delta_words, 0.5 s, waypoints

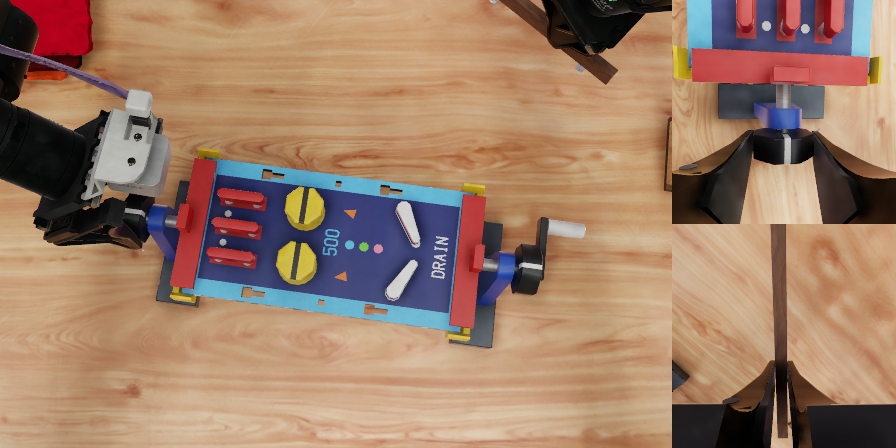R 207 622 344, -33 88 35, 69 -3 72, 9. L -183 645 169, 68 70 -19, -13 -13 -98, 46. Camera 755, 0 97 24, 100 0 0

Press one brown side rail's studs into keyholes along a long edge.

R left 55 up 39 near 43 tipaway 2 ccw 11 tipleft 2 close 9 L tipaway 0 close 46
